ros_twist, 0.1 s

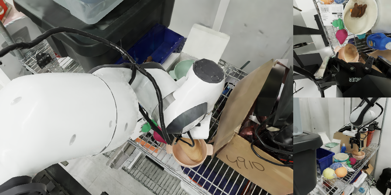R 668 -181 96, -2 1 -100, 98 -18 -2, 84. Camera 354 -291 856, 38 33 -86, 66 -75 0

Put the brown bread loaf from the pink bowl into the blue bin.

twist: {linear: {x: 0.000, y: 0.000, z: -0.056}, angular: {x: 0.00, y: 0.00, z: 0.00}}
gripper: {position: 0.084}
